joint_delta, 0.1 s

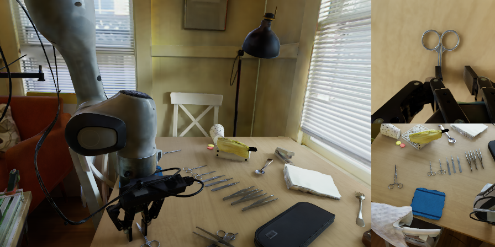R joints -21 15 3 -157 -8 170 -105, 366 -105 16, -2 1 -100, -99 -11 2, 31. Camera 252 -579 432, 43 86 -27, 90 -44 3

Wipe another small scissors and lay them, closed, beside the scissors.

R512525489523494516507501
